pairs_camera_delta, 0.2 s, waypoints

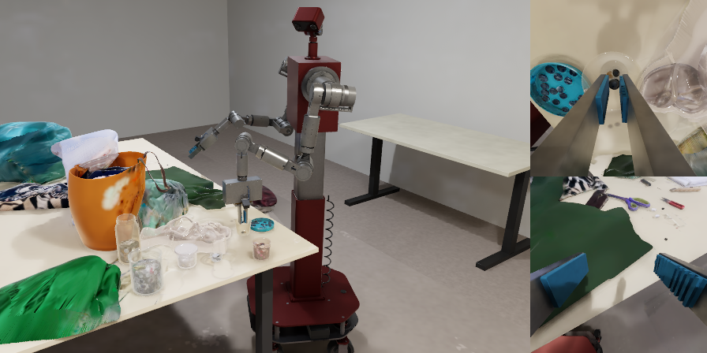R -385 -120 2473, -75 64 14, -12 -34 93, 74. L -86 167 1825, -1 94 34, -93 12 -36, 12. Base. Head 51 47. Camera 843, 0 -94 -34

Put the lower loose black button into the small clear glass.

R: position x=+0 y=+0 z=+0 | L: position x=+0 y=+8 z=+3 rotation rx=+0.0 ry=+0.1 rz=+0.0 grip=-9 | head pan=-0.2 tilt=+0.0
